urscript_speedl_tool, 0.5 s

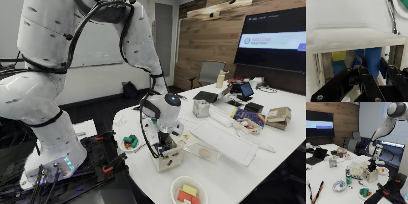R 40 532 537, -12 96 27, -34 -29 89, 27. Camera 649, 0 44 90, 100 0 0

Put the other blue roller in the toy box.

speedl(in_tool([0.004, -0.004, 0.013, 0.00, 0.00, 0.00]), a=5)
rq_move(255)
